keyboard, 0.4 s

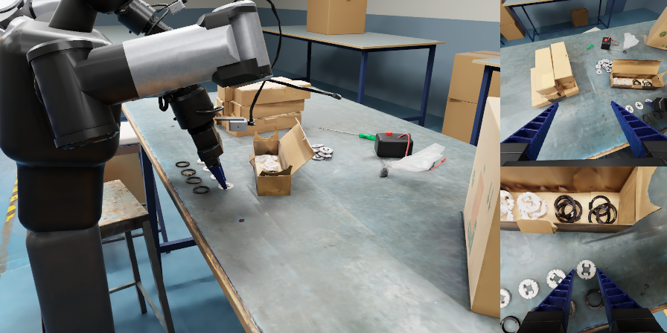R -65 425 953, 40 91 5, 11 0 -99, 45. L -167 180 1284, 80 59 11, 13 1 -99, 103. Camera 439, 0 38 93, 100 1 0

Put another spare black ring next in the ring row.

R> d27 r41 w10 k2 e2 j2 x1
